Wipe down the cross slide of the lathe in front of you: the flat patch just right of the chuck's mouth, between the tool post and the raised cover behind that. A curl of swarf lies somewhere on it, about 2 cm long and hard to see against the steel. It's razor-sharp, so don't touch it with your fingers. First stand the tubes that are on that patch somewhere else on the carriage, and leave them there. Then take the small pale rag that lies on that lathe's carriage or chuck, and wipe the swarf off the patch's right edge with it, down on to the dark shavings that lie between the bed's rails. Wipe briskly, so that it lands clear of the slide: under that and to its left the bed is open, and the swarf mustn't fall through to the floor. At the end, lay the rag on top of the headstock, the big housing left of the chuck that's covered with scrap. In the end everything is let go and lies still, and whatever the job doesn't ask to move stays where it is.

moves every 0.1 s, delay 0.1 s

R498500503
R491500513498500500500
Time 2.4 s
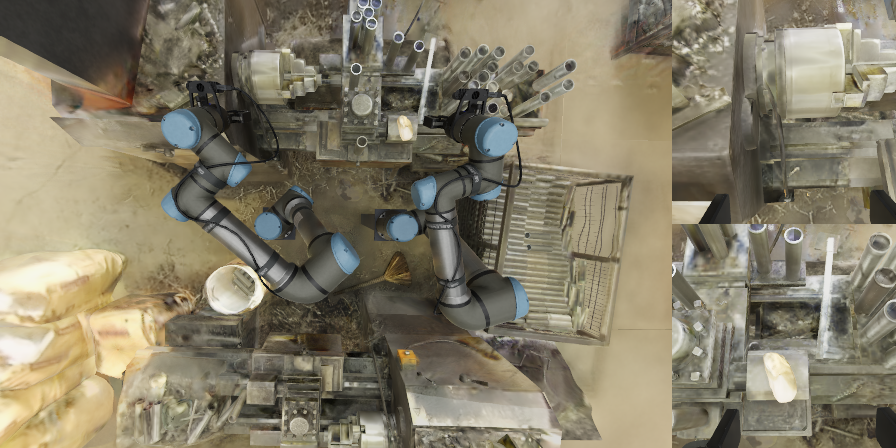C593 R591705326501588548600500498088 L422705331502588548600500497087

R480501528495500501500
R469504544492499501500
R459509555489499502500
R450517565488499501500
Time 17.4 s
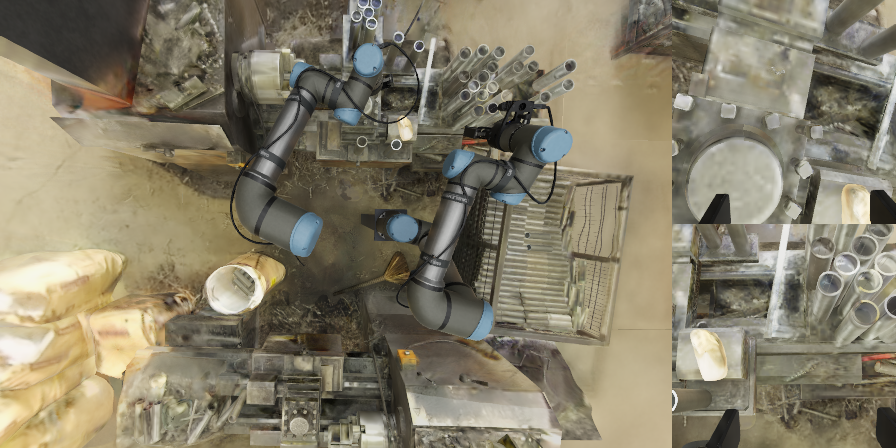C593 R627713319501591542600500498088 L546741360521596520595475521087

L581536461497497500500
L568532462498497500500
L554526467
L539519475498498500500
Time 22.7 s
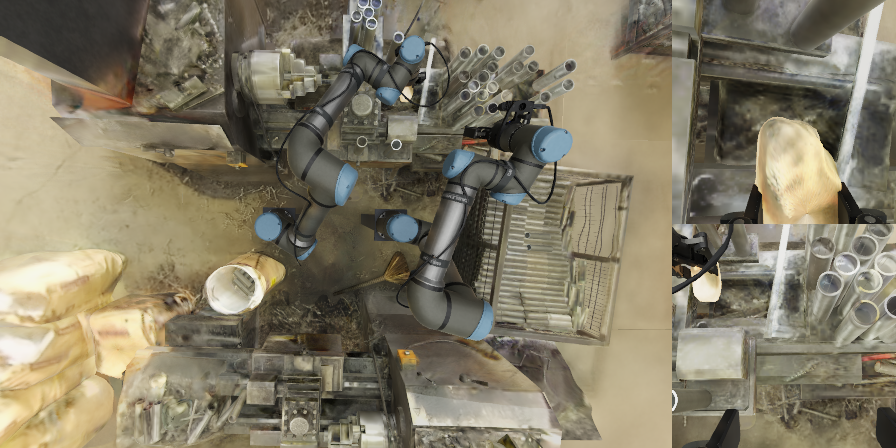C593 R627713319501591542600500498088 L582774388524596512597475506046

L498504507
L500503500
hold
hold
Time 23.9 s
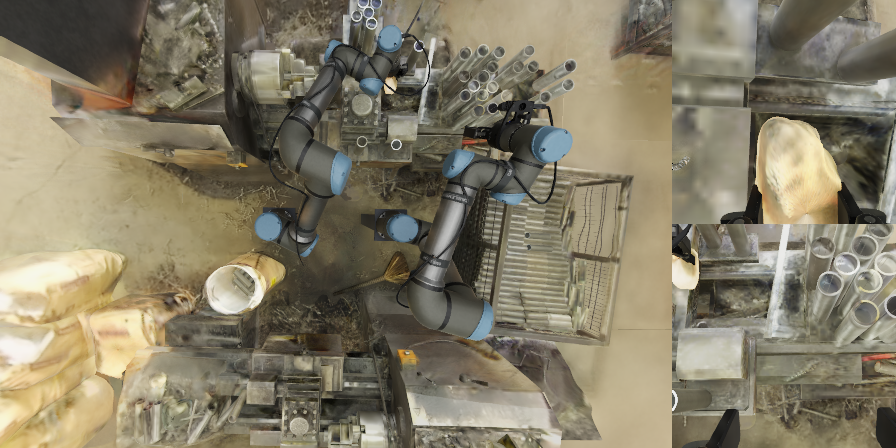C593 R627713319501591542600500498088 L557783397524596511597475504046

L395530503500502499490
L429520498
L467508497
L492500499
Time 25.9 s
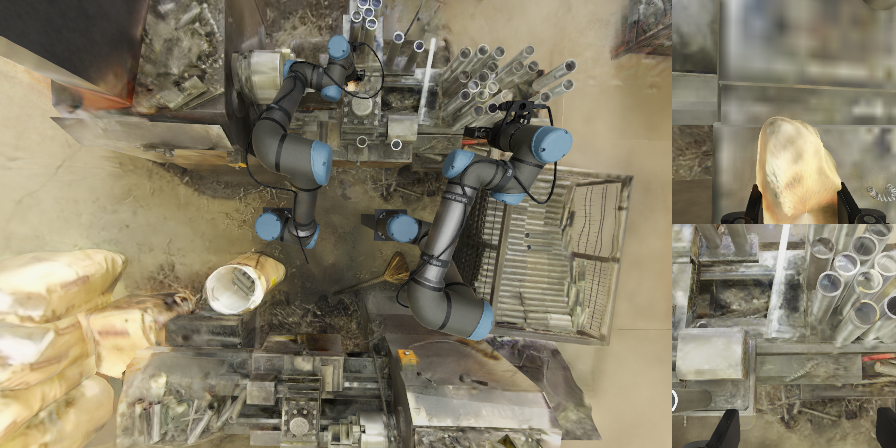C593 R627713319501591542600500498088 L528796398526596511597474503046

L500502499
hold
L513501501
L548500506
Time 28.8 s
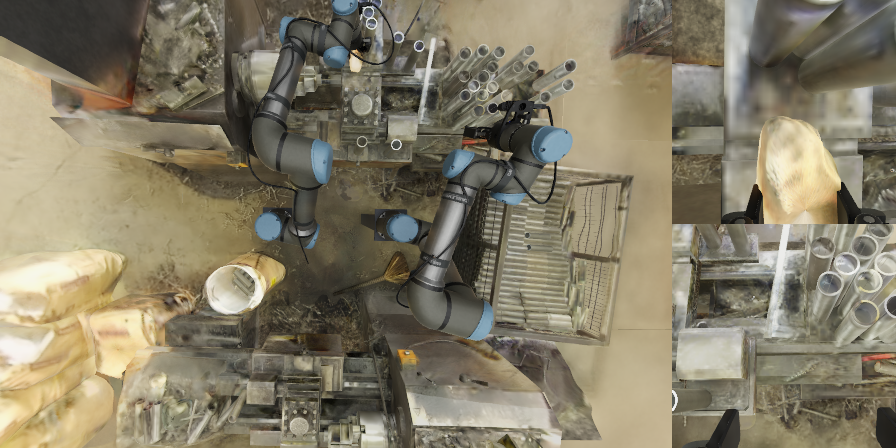C593 R627713319501591542600500498088 L511757413521597511598478502046

L390433483
L380430467499501500490
L394437469
L409443459
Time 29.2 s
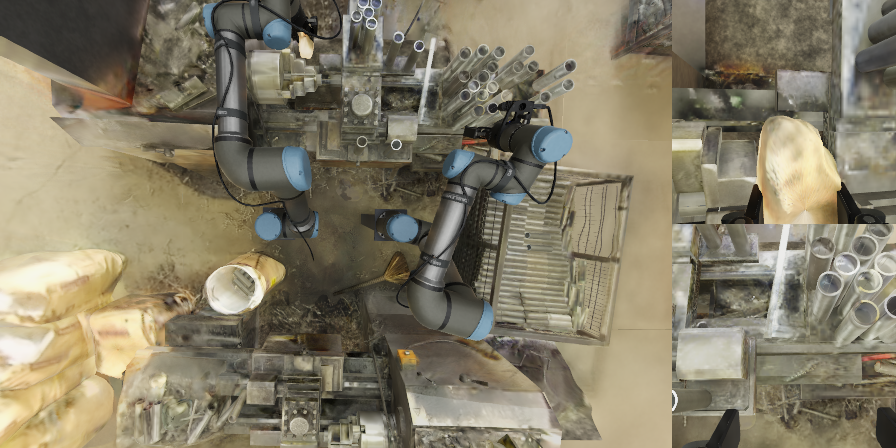C593 R627713319501591542600500498088 L468731405520597511598480501046

L413444446499501500490
L422450452
L442459453
L450465452500501499490
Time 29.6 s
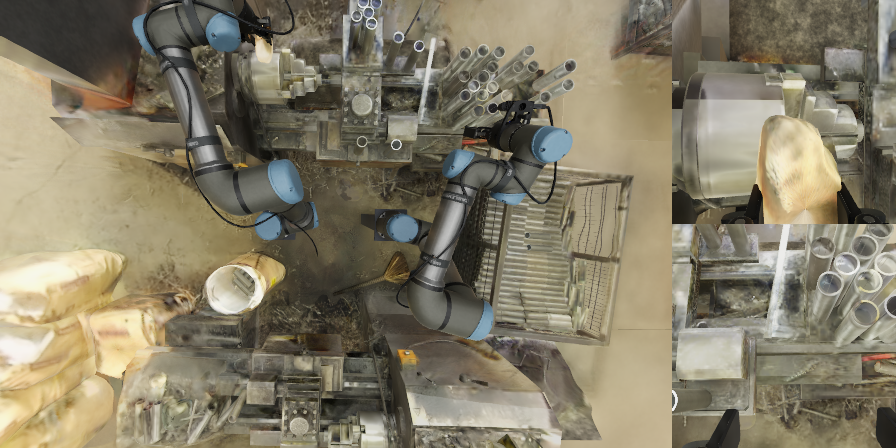C593 R627713319501591542600500498088 L444715390520597510598480500046

L445460443
L470476463
L489490484
L498498496
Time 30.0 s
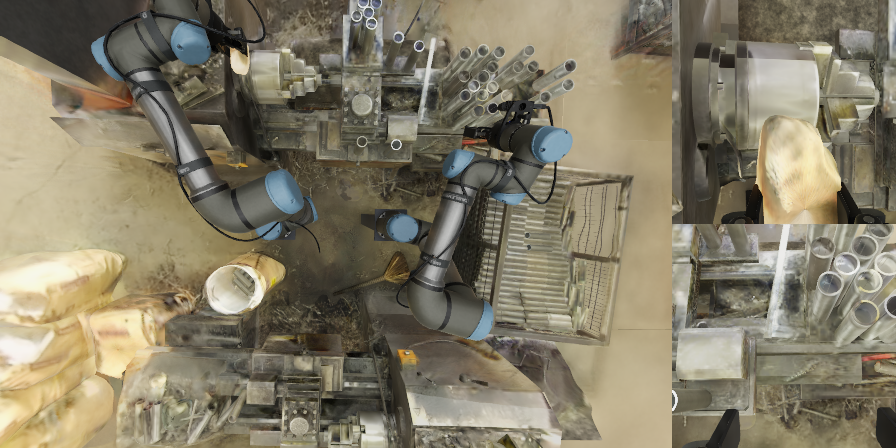C593 R627713319501591542600500498088 L428704375520597510598479500045

hold
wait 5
L472514512
L406547531500501501490
L412543528
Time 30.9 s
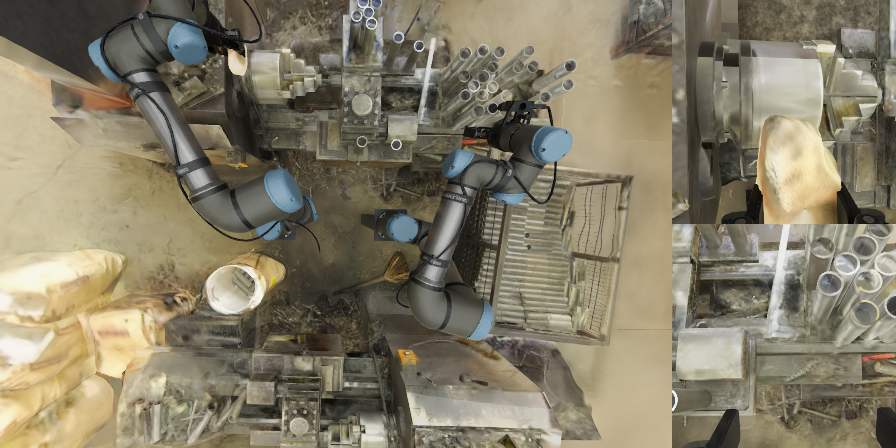C593 R627713319501591542600500498088 L418710379521597510598479499045

L382560524500501502490
L401551512
L415544509
L476512501
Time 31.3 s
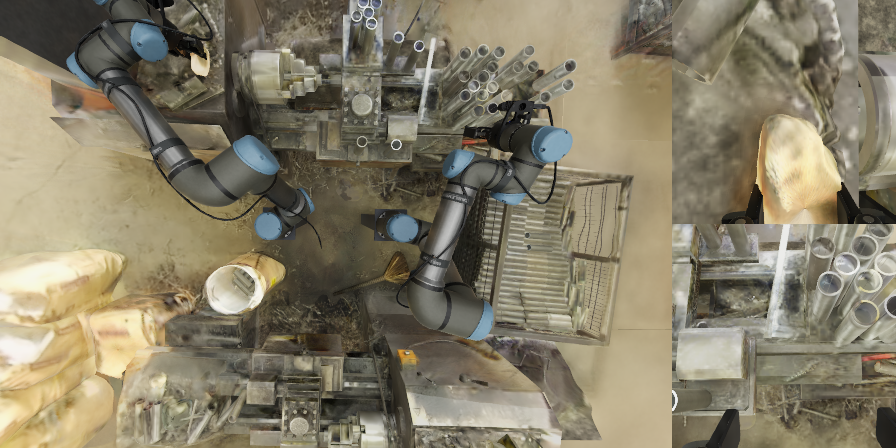C593 R627713319501591542600500498088 L384728386520597510598480499045

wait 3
L499502500
L499505500
L500506500
L500505500
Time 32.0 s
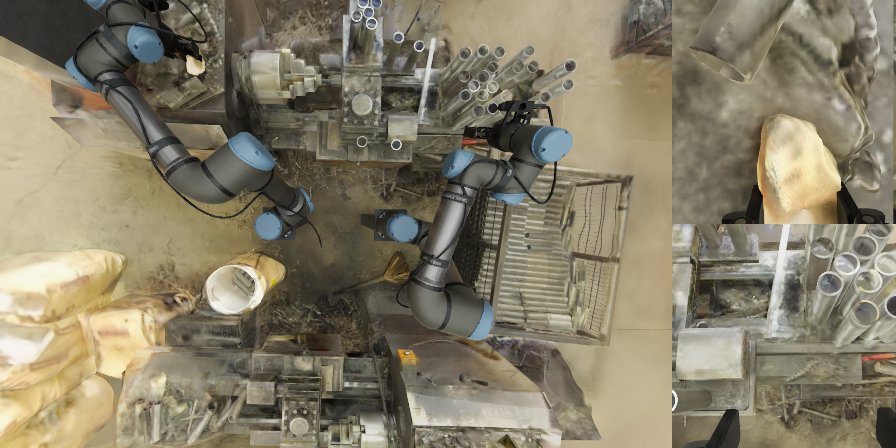C593 R627713319501591542600500498088 L381730386520598510598480499045

L500502499500501500540
L500501499500501500540
L500500499500501500540
L500500500500500500535
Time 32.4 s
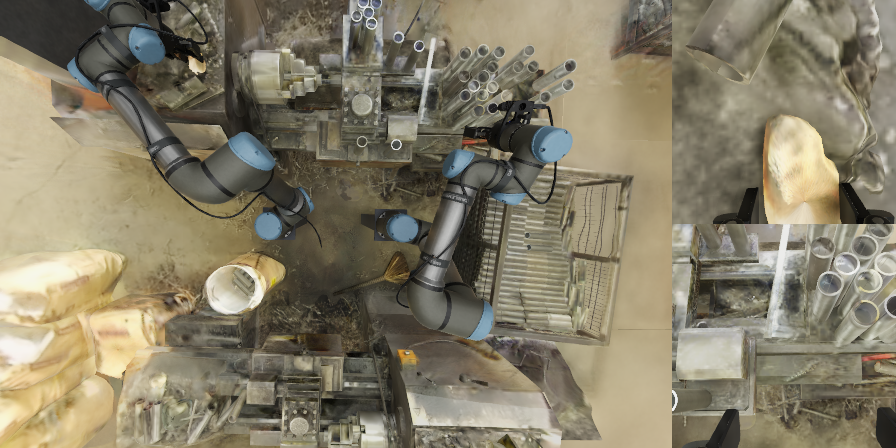C593 R627713319501591542600500498088 L381731386520598510598480498066

L500494500500500500522
L500489500500500500509
L500484500
L500484500
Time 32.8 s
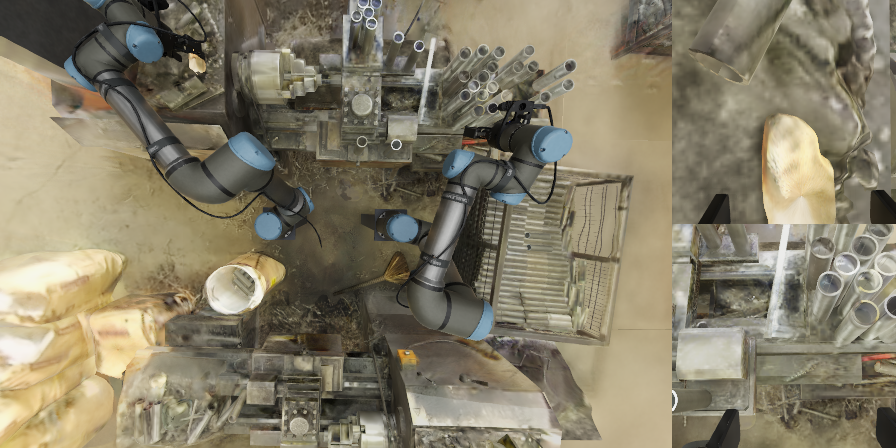C593 R627713319501591542600500498088 L381728386520598510598481498088

L500484500
L500485500
L500485500
L500485501
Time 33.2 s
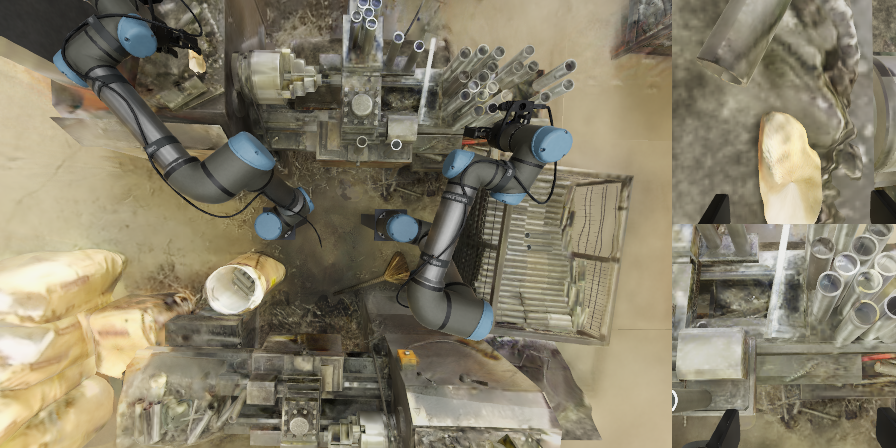C593 R627713319501591542600500498088 L381722386520598510598481498088

L499485501
L499486501
L500491500
L500497500
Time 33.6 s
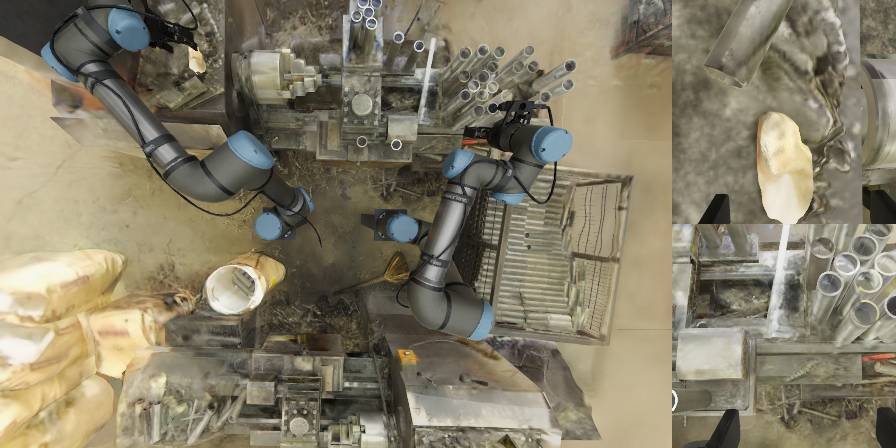C593 R627713319501591542600500498088 L381717386520598510598481498088

hold
hold
hold
hold
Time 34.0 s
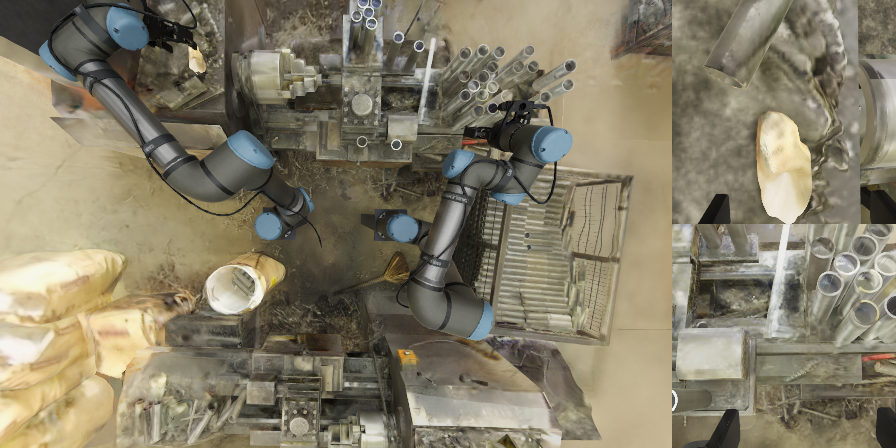C593 R627713319501591542600500498088 L381717386520598510598481498088

hold
hold
hold
hold
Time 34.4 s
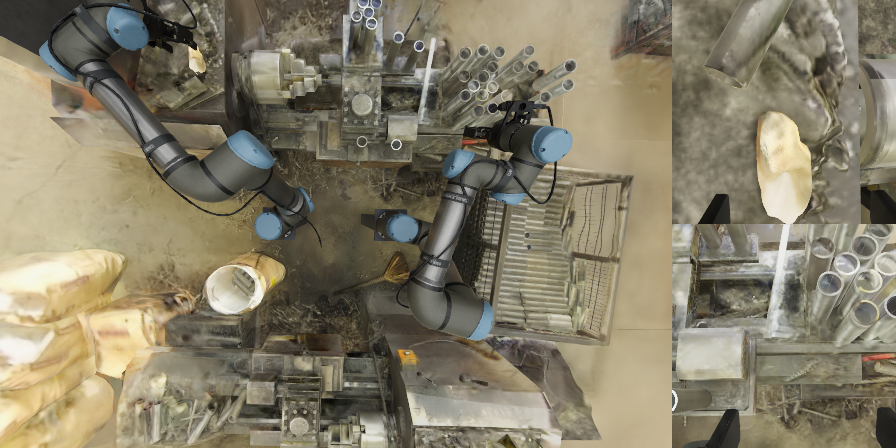C593 R627713319501591542600500498088 L381717386520598510598481498088

hold
hold
hold
hold
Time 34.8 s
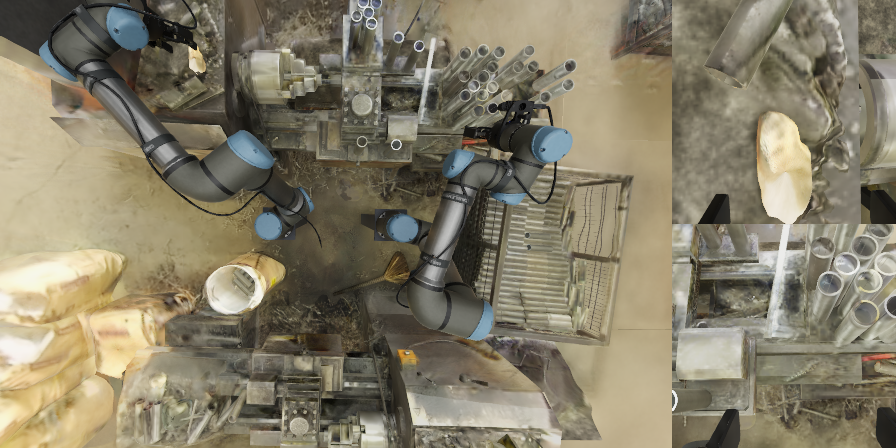C593 R627713319501591542600500498088 L381717386520598510598481498088

done
